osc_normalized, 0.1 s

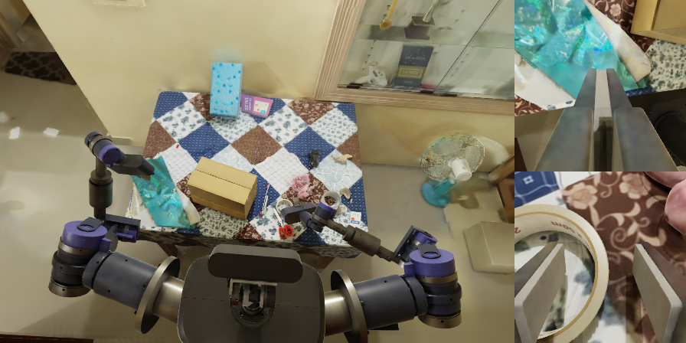R 466 -149 28, 61 21 -77, 32 -95 0, 39. L 422 452 278, 11 -22 -97, -10 -97 21, 0. Camera -133 -1 1391, 49 2 -87, 7 -100 2

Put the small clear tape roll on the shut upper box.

[-0.005, -0.003, -0.003, -0.006, -0.001, 0.000, 0.98, 0.000, 0.000, 0.000, 0.000, 0.000, 0.000, 1.00]
